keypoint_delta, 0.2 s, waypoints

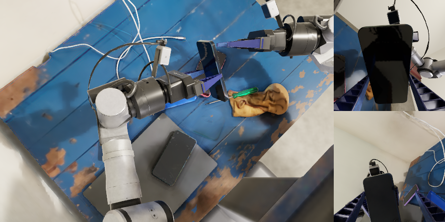R 155 665 345, -99 -10 -3, -10 89 45, 94. L 115 678 267, 87 18 46, 42 -77 -49, 74. Camera 907, 0 97 23, 100 0 0

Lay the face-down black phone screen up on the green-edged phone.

R469520506497550444507530492 L487497460478603502494529458
